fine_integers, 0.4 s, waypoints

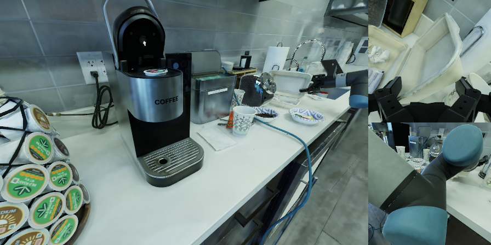R 711 -550 111, 93 4 -36, 24 -83 51, 85. Camera 364 613 353, 72 -50 -48, -57 -82 0
71081,-55018,11099,22563,7313,15614,8475

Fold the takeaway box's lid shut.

70936,-51158,12148,20200,8054,14277,8453
